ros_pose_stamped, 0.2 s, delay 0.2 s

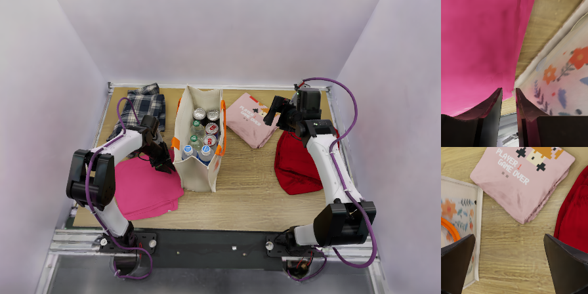R 403 -232 233, 73 21 -65, -3 -94 -34, 84. L 285 175 42, 1 -37 -93, 37 -86 34, 18. Camera -97 -34 957, 47 1 -88, 2 -100 0
right_pose: {position: {x: 0.4028, y: -0.2322, z: 0.2333}, orientation: {x: -0.904, y: 0.083, z: -0.392, w: 0.151}}
right_gripper: {position: 0.0844}
left_pose: {position: {x: 0.2846, y: 0.1746, z: 0.0424}, orientation: {x: 0.964, y: 0.188, z: -0.031, w: 0.184}}
left_gripper: {position: 0.0179}

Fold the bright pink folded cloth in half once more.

right_pose: {position: {x: 0.4028, y: -0.2322, z: 0.2334}, orientation: {x: -0.904, y: 0.083, z: -0.392, w: 0.151}}
left_pose: {position: {x: 0.2891, y: 0.1609, z: 0.0279}, orientation: {x: 0.965, y: 0.187, z: -0.031, w: 0.183}}
left_gripper: {position: 0.0171}
